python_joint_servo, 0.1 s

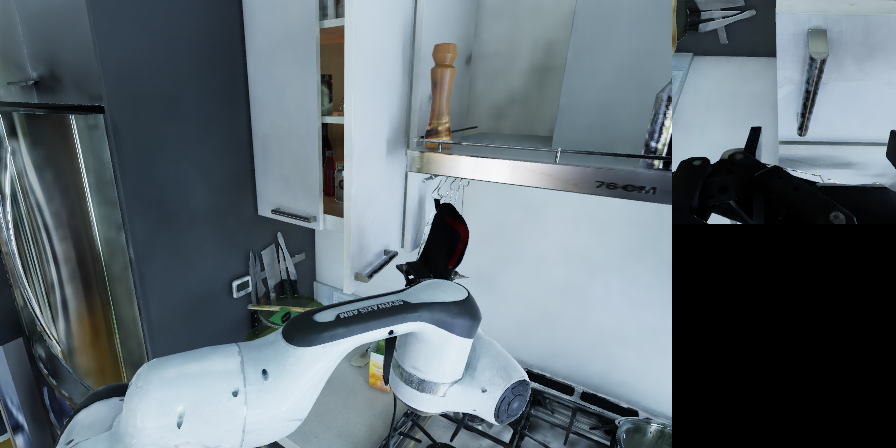R joints 2 -2 -27 -101 90 95 -10, 636 -10 533, 50 87 -1, 1 0 100, 90. Camera 10 -413 912, 70 64 -32, 68 -73 0
arm.servo_j([0.034, -0.031, -0.472, -1.760, 1.575, 1.662, -0.173])
arm.gripper.move(0.090)

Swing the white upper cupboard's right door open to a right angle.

arm.servo_j([0.033, -0.025, -0.471, -1.753, 1.577, 1.662, -0.172])
